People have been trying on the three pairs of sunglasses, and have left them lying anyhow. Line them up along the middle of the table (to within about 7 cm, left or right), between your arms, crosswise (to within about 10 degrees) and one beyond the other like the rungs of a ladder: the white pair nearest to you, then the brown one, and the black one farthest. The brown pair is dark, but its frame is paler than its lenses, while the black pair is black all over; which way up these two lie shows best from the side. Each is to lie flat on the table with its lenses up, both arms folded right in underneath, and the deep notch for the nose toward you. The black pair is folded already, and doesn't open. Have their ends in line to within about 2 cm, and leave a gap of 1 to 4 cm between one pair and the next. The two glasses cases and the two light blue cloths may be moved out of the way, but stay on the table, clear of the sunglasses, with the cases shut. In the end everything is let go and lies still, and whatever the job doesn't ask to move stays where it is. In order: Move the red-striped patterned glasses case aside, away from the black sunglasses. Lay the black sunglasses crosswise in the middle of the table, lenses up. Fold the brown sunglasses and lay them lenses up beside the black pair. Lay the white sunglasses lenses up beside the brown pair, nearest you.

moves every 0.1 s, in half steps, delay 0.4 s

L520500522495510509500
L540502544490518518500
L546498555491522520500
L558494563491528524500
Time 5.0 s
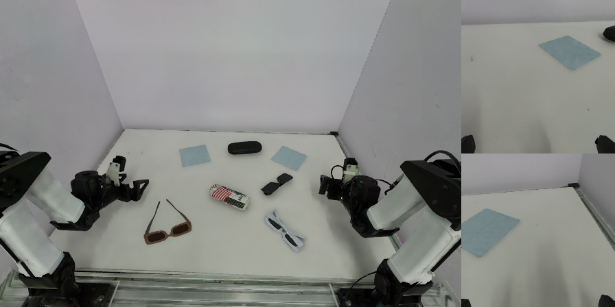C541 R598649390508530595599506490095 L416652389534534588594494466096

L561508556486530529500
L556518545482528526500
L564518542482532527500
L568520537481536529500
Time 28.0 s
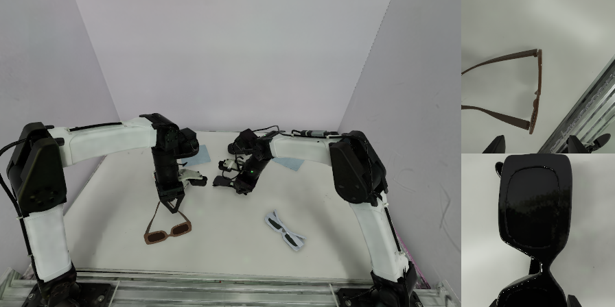C541 R511660384469594510533500594045 L459639350501598480541481411049

R459480515505458515490
R464480517505468515490
R471480517505480515490
R478482513506488513490
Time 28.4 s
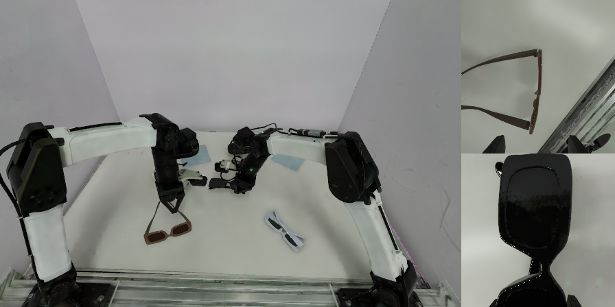C541 R508659385465594505517501598045 L459639350501598480541481411049

R479480518506494513490
R476480521508496513490
R475478523508498513490
R477480522508498513490
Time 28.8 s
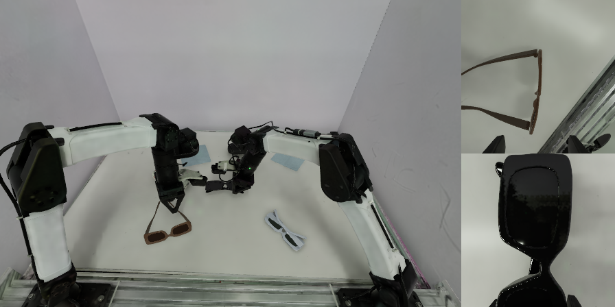C541 R506659384464593498503503600045 L459639351501598480541482411049

R481486519507500511490
R487494512506500508490
R493496508
R496500505
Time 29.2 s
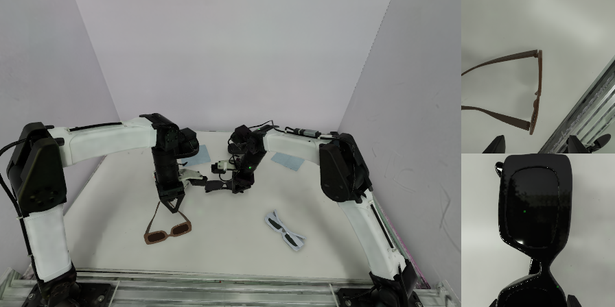C541 R505658384462593498501502600045 L459639351501598480541482411049

R500502500
hold
R503502497
R504504495
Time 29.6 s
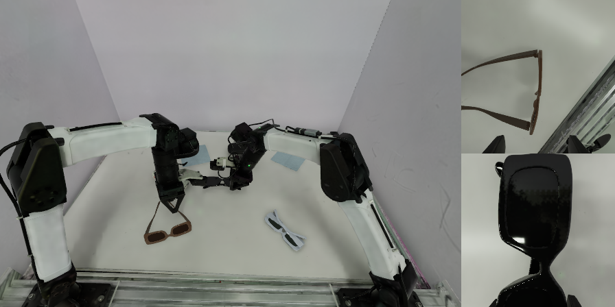C541 R503656387458591501501500600045 L459639351501598480541482411049

R504504495
R504504495
R503504497
R503502497
R503502497
R503502497
hold
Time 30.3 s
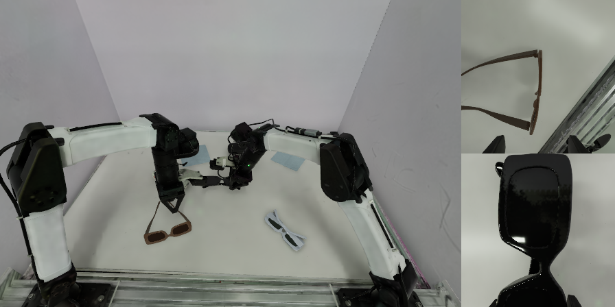C541 R503656387458591501501499600045 L459639351501598480541482411049

hold
R500496500
R500496500
R502506501500498500490 L508528494498502495500
R502514501498496499490 L517556489494504492500
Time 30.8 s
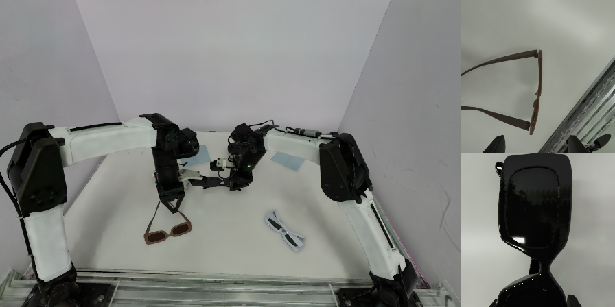C541 R503657386458591501501500600045 L459639351501598480541481411049

R502520501 L521568484493506491500
R504526501498494499490 L521574484494504492500
R504534499496492499490 L522568487499502491500
R503538499496492499490 L521562484499502491500
R501534498496494499490 L520548486501500492500
R499530497 L519540490501498492500
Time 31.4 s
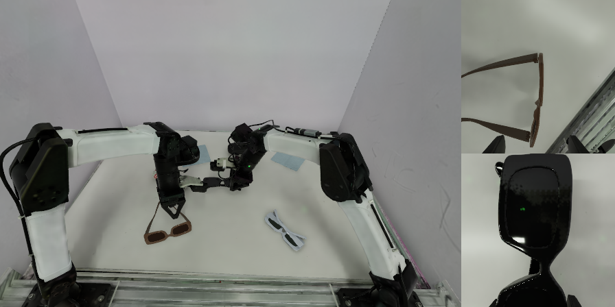C541 R503657387458591501500499600045 L459648350501597478540479411049

R498526499 L516532491500498494500
R498524499 L514528490498498495500
R498524499 L512526489
R497522501 L509524486497496497500
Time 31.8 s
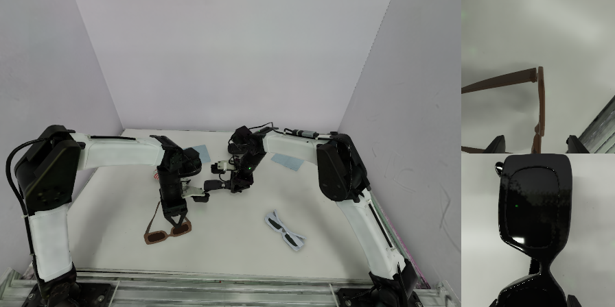C541 R504660386460591499498500600045 L460656348502598478538479410049

R496526501 L508522484497496497500
R496528501 L508520484497496497500
R497532501 L509520486497496497500
R498528499 L507516487496494499500
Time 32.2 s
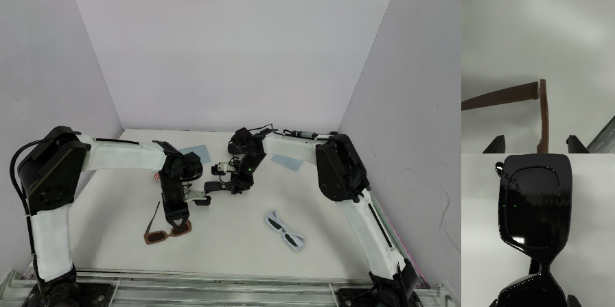C541 R504662386460592499498501600045 L461660348503598479537479409049

R498522499 L507512487494494498500
R498516499 L507506487494494498500
R496514501 L505504487494494498500
R497512501 L503502486496494501500
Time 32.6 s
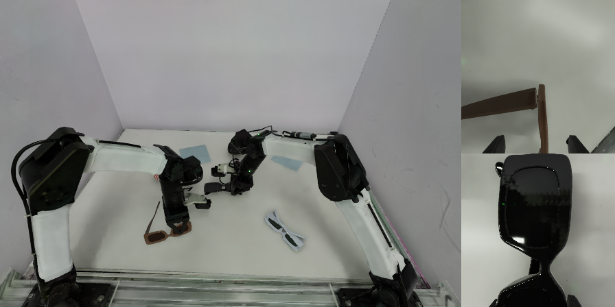C541 R504664386460592499498500600045 L461662347503598479536479409049

R497512501 L502502488496494501500
R498512499 L502502488
R498508499 L501502492
L499502496
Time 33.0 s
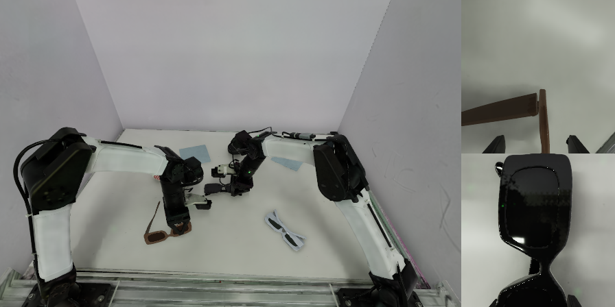C541 R504665386460591499497500600045 L461663347504598479537479409049

hold
hold
hold
hold
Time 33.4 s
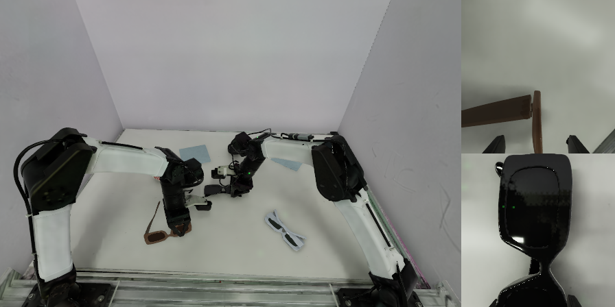C541 R504666386459591498497501600045 L462664346504597478539478411049

R500506500 L501498503501502498486
R500512500 L499498502500502500486
R500512500500500500517 L500498500500502500460
R503510499500500500517 L500498500500502500465
R502506501500500500515 L499498502500502500480
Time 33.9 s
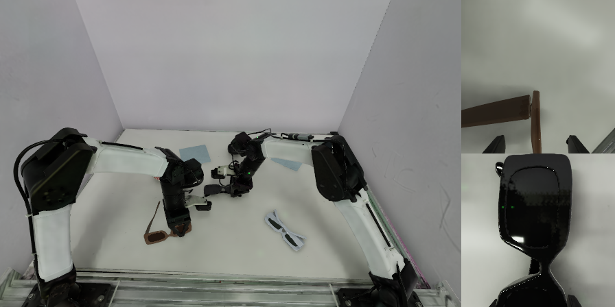C541 R504666386459591498497501600045 L462664345504597477539478411043

hold
hold
hold
R506484500 L501478503
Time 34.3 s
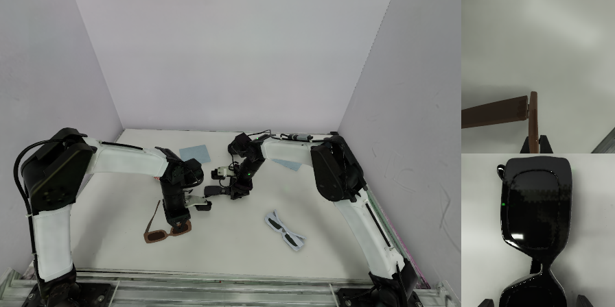C541 R504668386459591497497501600061 L462664345504597477539477411004

R515468501 L501454503
R529428502 L506428508501492492497
R544390501 L510408514503482486497
R538360494499510504500 L511414517503474480497
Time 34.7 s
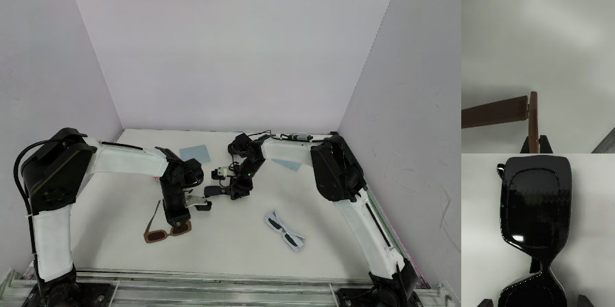C541 R504668386459591498497501600062 L462664345504597477539477411004

R522334493502518513500 L514422520504468476497
R505358491504516514500 L509444516502472482497
R500370483499520515500 L513454517502472482497
R500412481497518509500 L512466513503478484497
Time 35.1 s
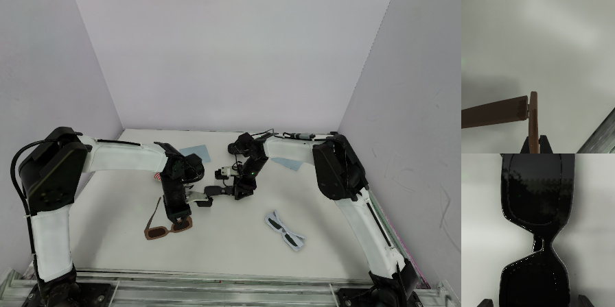C541 R508666386461592495498505600062 L463658346507597477539476411004

R504410478492524510508 L515462518505474480497
R506392477493528513508 L517458523506470477497
R507370473493532514505 L518458526506466472497
R509386476493526513500 L516464521506472477497
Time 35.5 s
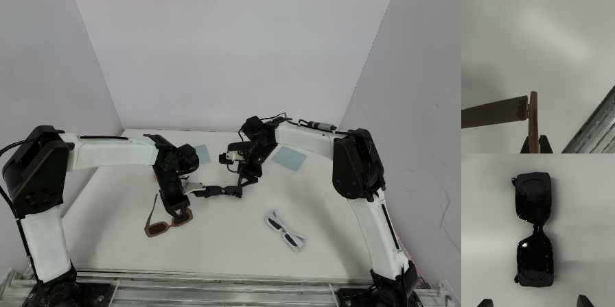C541 R510649386456590499505504600062 L464652348515596478548473416004

R509388476493528513500 L518466521506472477497
R509390476491532514500 L521464524507470475497
R509378474490536516500 L522462527506466472497
R507386479495528515500 L518464526507470475497
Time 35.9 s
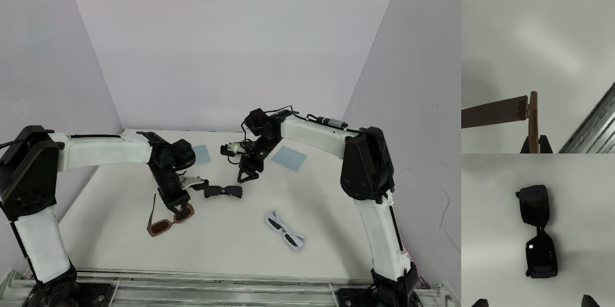C541 R510638384451587502516507599069 L465649350525595482555471422004

R507374479497530516508 L520462526507470475497
R505372479497530516508 L522462529507470473497
R509368474494534517505 L523460531506466470497
R509388476495528513500 L520462528507472475497
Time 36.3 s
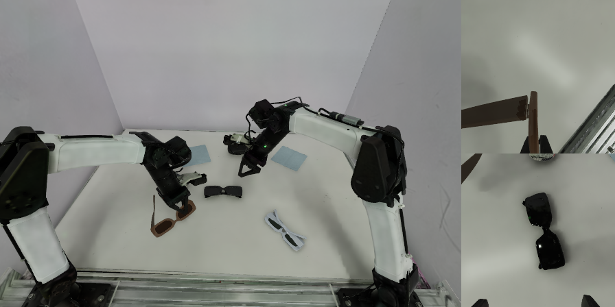C541 R512630382449586503526512596069 L467648352532594485560468427004

R508412477498520512500 L524456534509466469497
R504438482499512508500 L529452538508462465497
R503458484501508504500 L530448542508454458497
R501462485501504504500 L533440550512450455497
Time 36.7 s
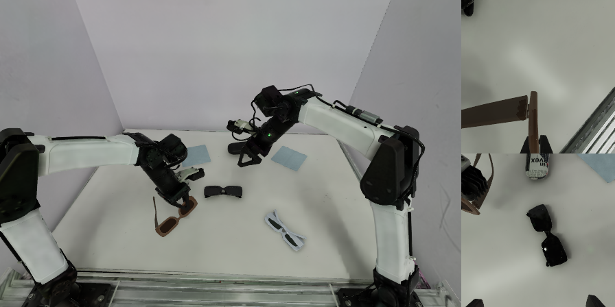C541 R512616381445583508539517590076 L468646354541591491567464435004

R500460487502504505500 L536436553512448453497
R501460490505502504500 L539432556512448453497
R502464494507502505500 L539430558513446452497
R501476496505500504500 L538430560513446452497
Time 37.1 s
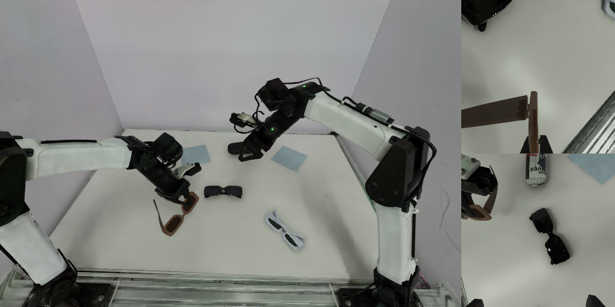C541 R513613380444582509543519588076 L470644356550587499572458444004

R499494497 L536428560515446452497
R497508501 L534424565517444453497
R497514503 L535422563519444454497
R497512503 L533418563519444454497
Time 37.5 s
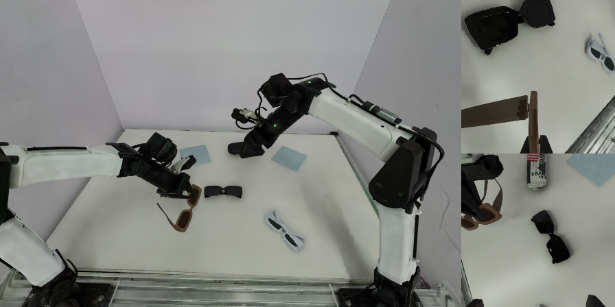C541 R514608379443581511544519588076 L474641361561578513575448460004

R497514503 L530416564519444452497
R497512503 L528412565520442450497
R497512503 L526410564520442450497
R497512503 L525408562520440450497
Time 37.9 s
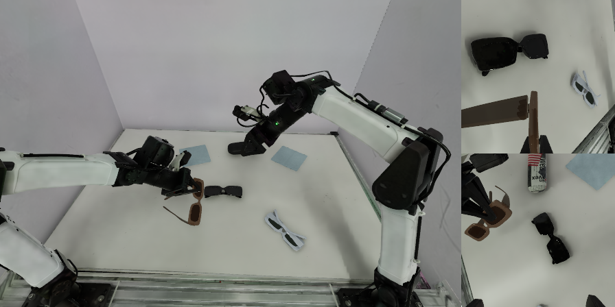C541 R514607379442581512544518588076 L478638366567568531574436478004

R497512503 L522410563520440450497
R497512501 L518416562518440449497
R497510501 L516426563517440451497
R497506501 L512432562515440452497
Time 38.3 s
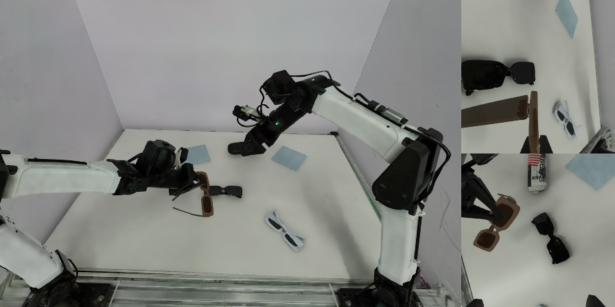C541 R514607379442581512544518588076 L481634371567558546569428490004

R497504501 L505440551514452460497
L504430548515454459497
L504422548517456459497
L507420545517458459497
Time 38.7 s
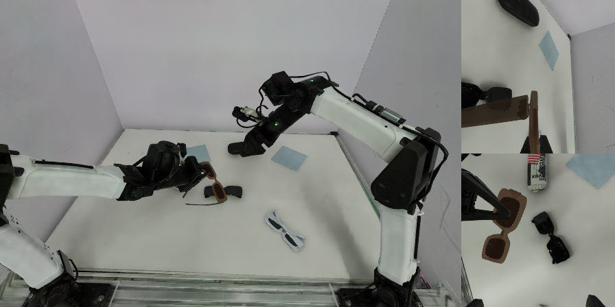C541 R514608379442581512544519588076 L486628377563545563558419501004

L507424539517466464497
L506422536516468466497
L504424536516470466497
L506424536516470466497
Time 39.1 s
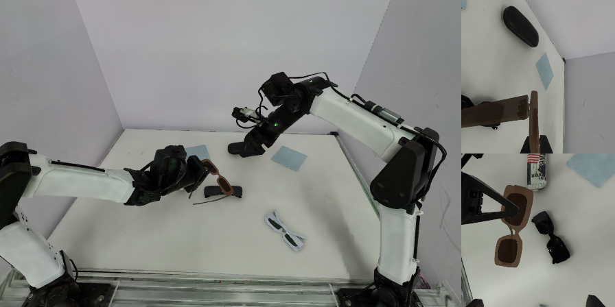C541 R514608379443581511544519588076 L487628380555539574550414509004

L507428534515470465497
L506430532514470467497
L503432527515476469497
L499436521514480473497
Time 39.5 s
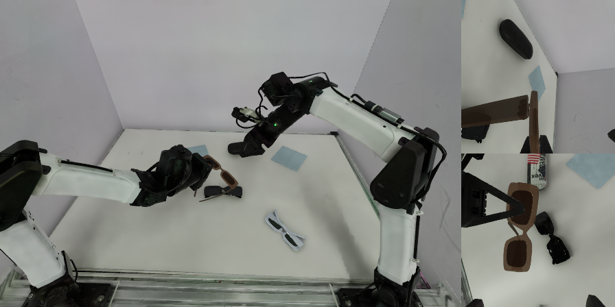C541 R513608379442581511544519588076 L488625384549534581542410512004

L496442518512484477497
L498444516512488479497
L499446515512490479497
L502446513511490481497
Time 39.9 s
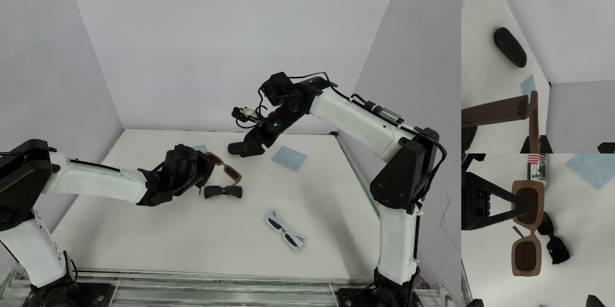C541 R513608379442581511544519588076 L489623386544530585537408513004

L502450511510492482497
L501460509509494486497
L501476504505496491497
L500490500
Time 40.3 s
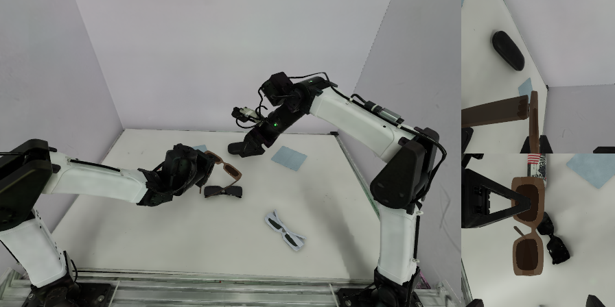C541 R513608379442581511544519588076 L489622386543528586535407513004

hold
hold
hold
hold
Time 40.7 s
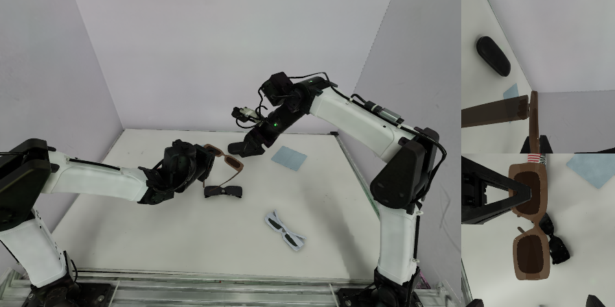C541 R513608379442581511544519588076 L489616388541522588528404510004

hold
R483524500499498502500
R467544503500496506500
R458558504499494508500
R456550505499496508500
R459534513502500507500
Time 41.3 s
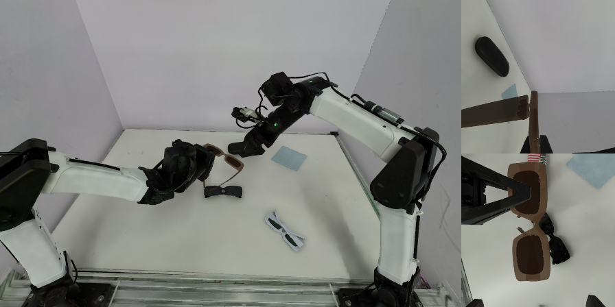C541 R513608379442581512544519588076 L489616388541521589527404510004

R464526513502502507500
R471526509
R478526507
R487520508
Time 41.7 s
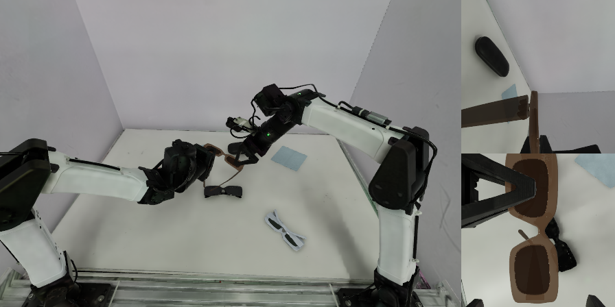C541 R509616379441580509541519589076 L489616388541521589527404510004

R488518509
R491520507
R490522505
R488526504
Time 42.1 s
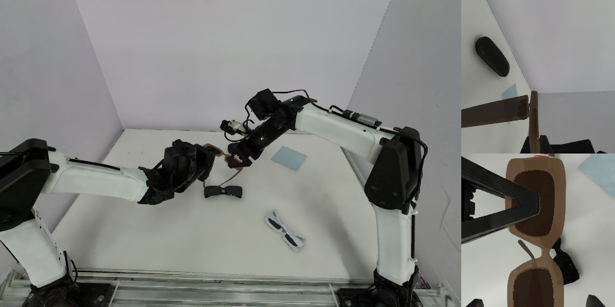C541 R504619380439579510539519590076 L489616388541521589527404510004

R490524503496504499500
R494518504
R499514504496504499500
R501510504496504499500
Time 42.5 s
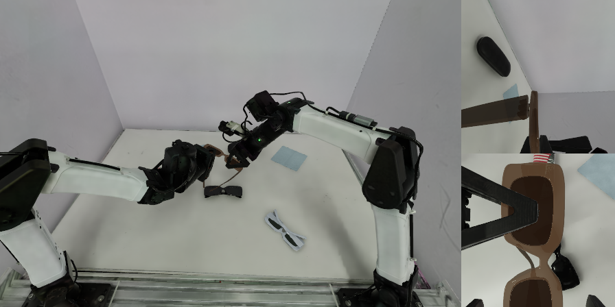C541 R502621380439578510539519590076 L489616388541522589528405511004

R501510504496506499500
R501510503496506499500
R501508503
R501506503
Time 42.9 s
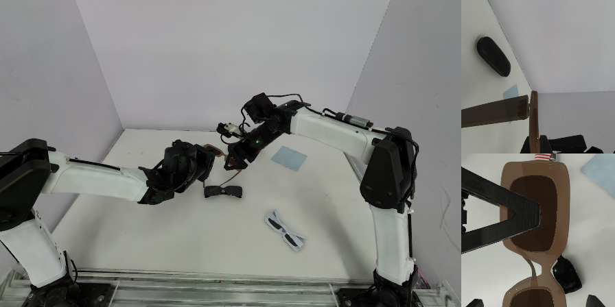C541 R502622380439578510539519590076 L489616388541522589528405511004

R501504503
hold
hold
hold
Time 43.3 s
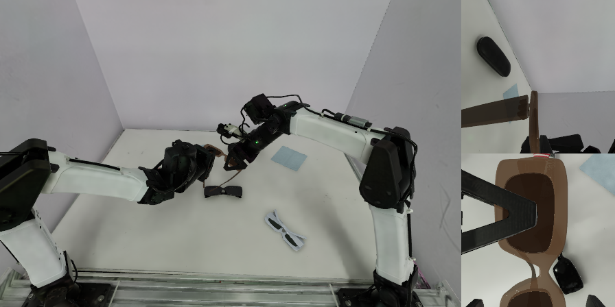C541 R501623380439579510540520589076 L489616388541522589528405511004

hold
R502500501501498498462
R500500500500498500462
R500500500500498500475
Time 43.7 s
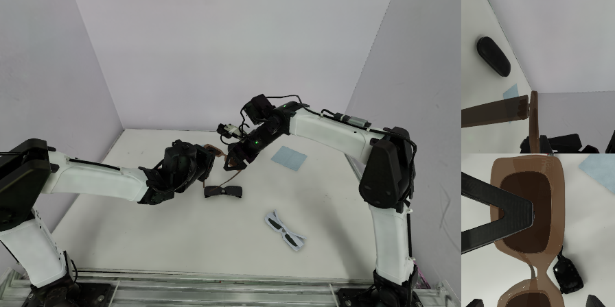C541 R501624381439579510541521589076 L489616388541522589528405511004

R500498500500498500493
R500498500500498500493
R500498500500500500493
L498498499500500500526
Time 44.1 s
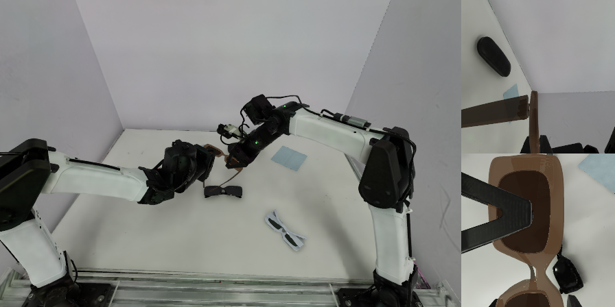C541 R502624381439579510541521589046 L489616388541522589528405511004

L498498499501500498526
L498498499500500500521
R503494499 L500502500
R503490499 L500504500
R500490500 L500506500
R500490500 L488500474
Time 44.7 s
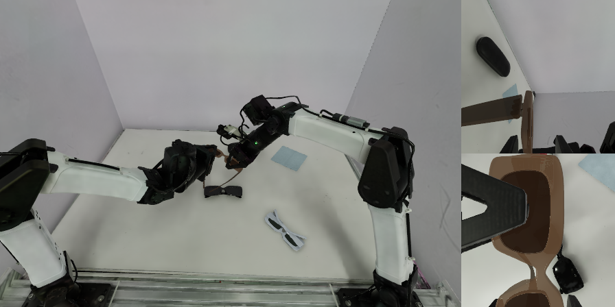C541 R501625381440579509541521589046 L489616388541522589528404510028

R500490500 L474494448
R502490501 L464492428
R502490501 L445518453501500504500
R502492501 L431544492501496509500
R502492501 L424572522500494513500
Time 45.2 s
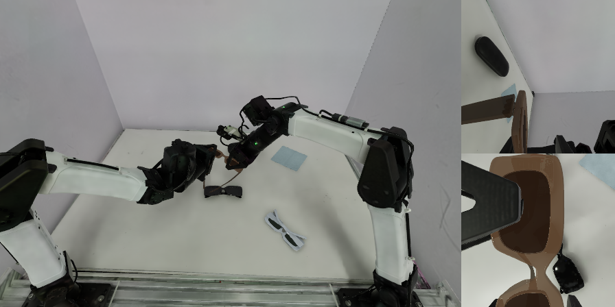C541 R501625381440579509541521589046 L489615387542521588527404510028

R502492501 L422584534500496517472
R500492500 L427574531504500514472
R500492500 L438564525504504512485
R500492500 L461552544505506510500
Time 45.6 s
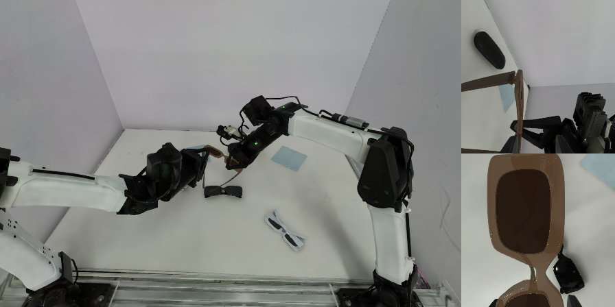C541 R501625380440579509541521589046 L483613379544519588526404508029

R500492500 L484540562504506508500
R500492500 L511542565502506505500
R500492500 L528540559502506505500
R500492500 L554536521503506503500
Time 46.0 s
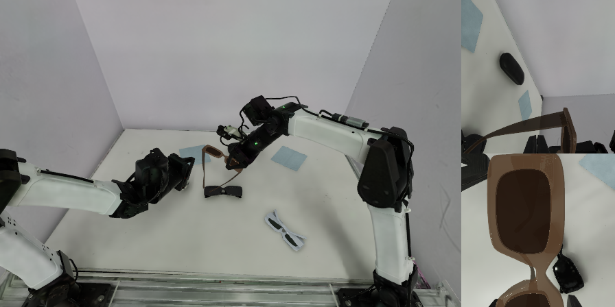C541 R502625381440579509541521589046 L470623385540522589531405509000

R500492500 L565538491
R500494500 L551534482
L559530472
L557522478501494503500
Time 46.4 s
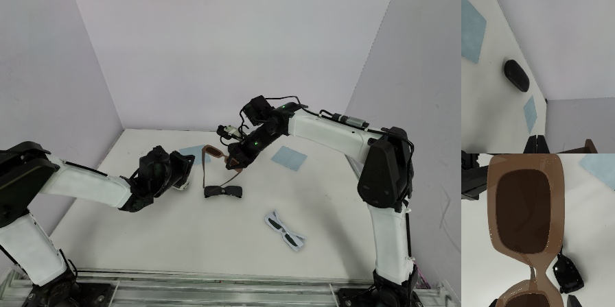C541 R502625381440579509541521589046 L471627393541523589532406509000

L541516487502490501500
L548510483502492501500
L543508488499490502500
L543500492499490504500
